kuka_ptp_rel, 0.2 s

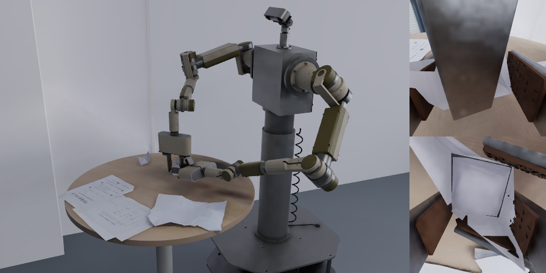R joints -14 101 -54 -102 -84 19, 516 7 83, -1 0 -100, -72 69 1, 49. L joints 45 57 -91 -59 -11 8, 503 4 87, 43 -88 -20, -90 -44 1, 51. Camera 989 1676 872, -32 -88 -34, -94 34 0

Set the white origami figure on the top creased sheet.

R: GRIP(64.3)
L: GRIP(48.7)
